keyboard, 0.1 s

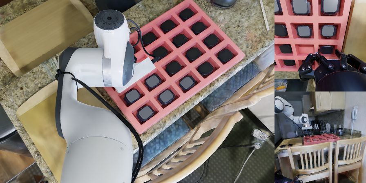R -63 804 354, 0 100 0, -81 0 -59, 69. Camera 848, 0 94 35, 100 0 0

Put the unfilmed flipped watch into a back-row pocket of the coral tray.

> a2 r8 s3 k1 q1 l1 z7
